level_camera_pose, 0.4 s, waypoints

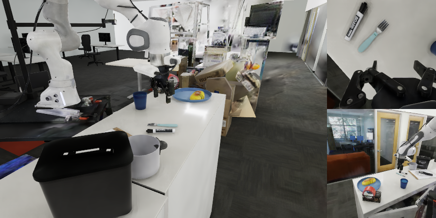R -7 317 866, 3 100 6, -62 -2 78, 84. Camera 409, 0 38 92, 100 0 0
R498579467503600506438498578084

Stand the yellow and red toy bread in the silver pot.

R524579501504600505423499564084
